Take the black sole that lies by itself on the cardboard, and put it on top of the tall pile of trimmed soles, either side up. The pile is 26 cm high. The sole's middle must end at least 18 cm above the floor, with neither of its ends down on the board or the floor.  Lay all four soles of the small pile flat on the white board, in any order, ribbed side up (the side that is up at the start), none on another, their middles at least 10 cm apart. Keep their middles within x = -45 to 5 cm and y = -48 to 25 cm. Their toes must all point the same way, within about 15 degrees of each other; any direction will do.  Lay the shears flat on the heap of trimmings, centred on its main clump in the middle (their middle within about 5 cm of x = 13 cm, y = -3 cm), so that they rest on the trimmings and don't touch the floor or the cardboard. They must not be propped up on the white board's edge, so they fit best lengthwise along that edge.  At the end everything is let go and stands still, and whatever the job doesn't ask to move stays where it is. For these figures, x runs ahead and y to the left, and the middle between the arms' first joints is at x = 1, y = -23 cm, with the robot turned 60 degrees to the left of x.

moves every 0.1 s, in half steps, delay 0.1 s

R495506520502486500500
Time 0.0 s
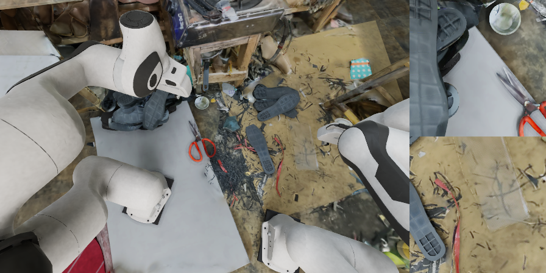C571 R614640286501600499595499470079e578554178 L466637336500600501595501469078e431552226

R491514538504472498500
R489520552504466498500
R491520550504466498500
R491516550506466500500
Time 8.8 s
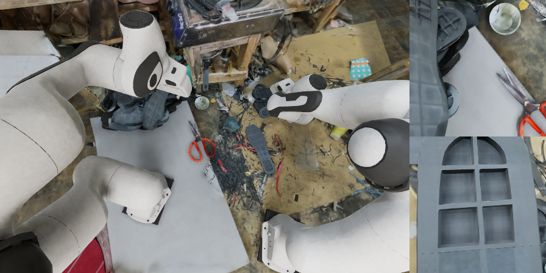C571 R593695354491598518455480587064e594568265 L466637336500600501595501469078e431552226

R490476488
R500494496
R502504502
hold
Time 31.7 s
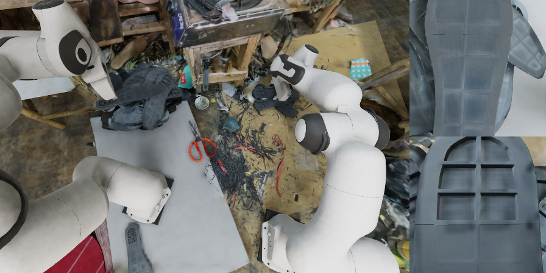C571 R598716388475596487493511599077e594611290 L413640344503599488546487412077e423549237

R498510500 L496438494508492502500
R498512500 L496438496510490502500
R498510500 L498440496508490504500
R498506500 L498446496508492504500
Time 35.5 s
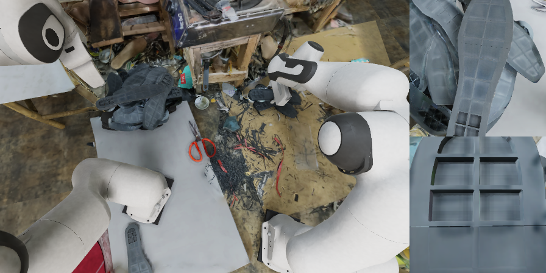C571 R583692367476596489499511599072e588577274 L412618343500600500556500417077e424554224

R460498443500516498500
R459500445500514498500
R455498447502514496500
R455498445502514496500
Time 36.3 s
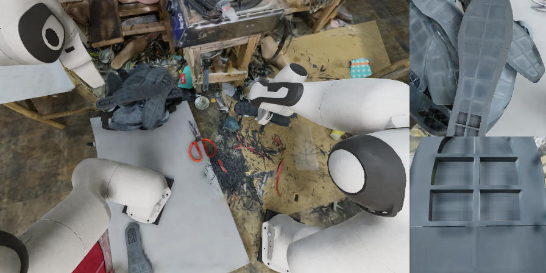C571 R563692343478597495521510597072e580564259 L412618343500600500556500417077e424554224

R455498445502516498500
R457498447500514498500
R457498447500514498500
R459498447500514496500
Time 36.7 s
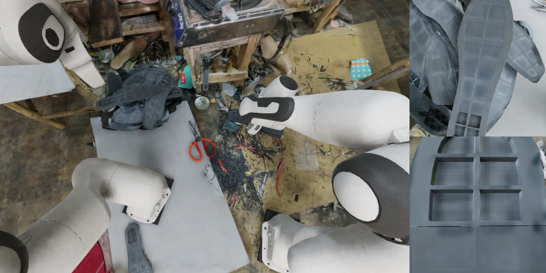C571 R554692332480598497532510594072e577560252 L412618343500600500556500417077e424554224

R455496445502514496500
R457496445502514498500
R459496445502514498500
R459498445500514498500
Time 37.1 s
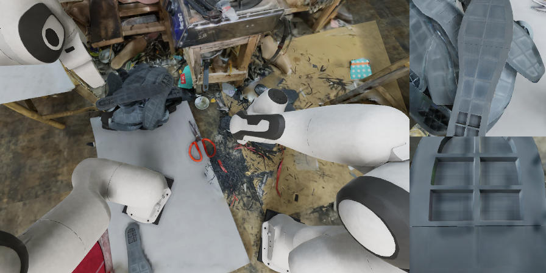C571 R545692321482598499540508591072e574557247 L412618343500600500556500417077e424554224

R457498445500516496500
R457498447500516496500
R459498445502514496500
R461498445502514496500
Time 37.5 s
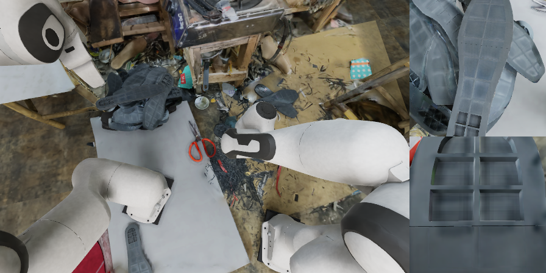C571 R536692310484599501550507586072e572555241 L412618343500600500556500417077e424554224

R461498445502516496500
R461498445500516496500
R461498445500516498500
R462498443500516498500
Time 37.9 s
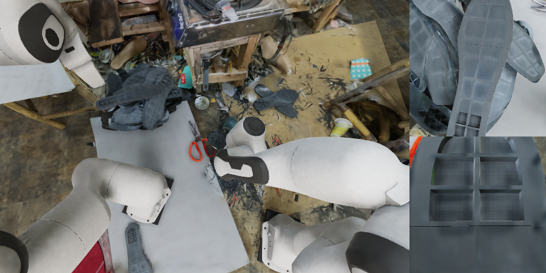C571 R528692298487599503560506580072e570553236 L412618343500600500556500417077e424554224

R464498443502516496500
R464500443502516496500
R465500445504514498500
R465500445504512500500
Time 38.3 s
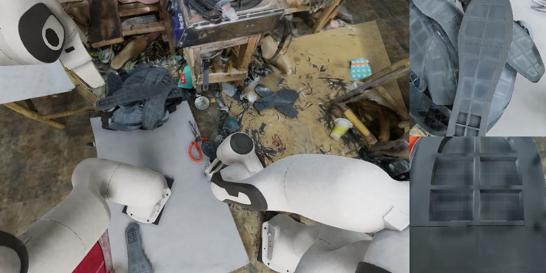C571 R519692286489599505569504572072e568552231 L412618343500600500556500417077e424554224

R466500443504512502500
R466500441504512502500
R468500441506512502500
R470500441506512500500
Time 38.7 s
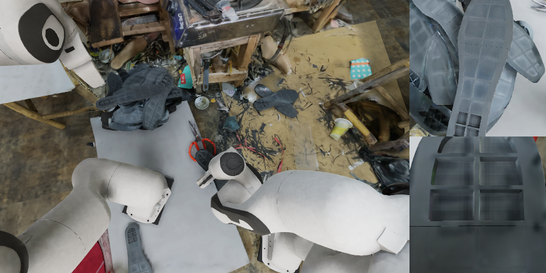C571 R511692273489599509575503566072e566552227 L412618343500600500556500417077e424554224

R470502441506512500500
R470502443504512502500
R470502441504512502500
R474504441506514502500
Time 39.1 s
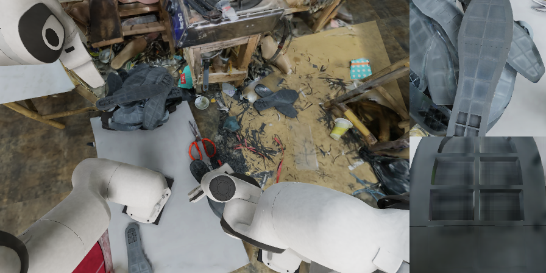C571 R505692260489599513580502559072e564552224 L412618343500600500556500417077e424554224

R472504441506514500500
R472504441506514500500
R470504443506514500500
R470506443506514502500
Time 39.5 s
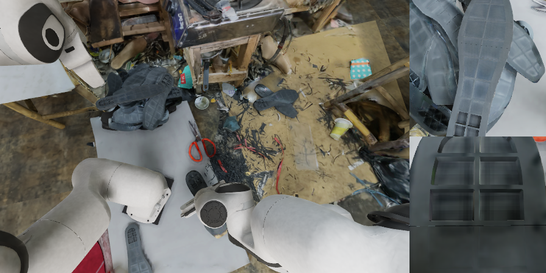C571 R499693246489598517586501551072e561552219 L412618343500600500556500417077e424554224

R470506443506514502500
R470506441506514502500
R470508441508514500500
R470510443508516500500
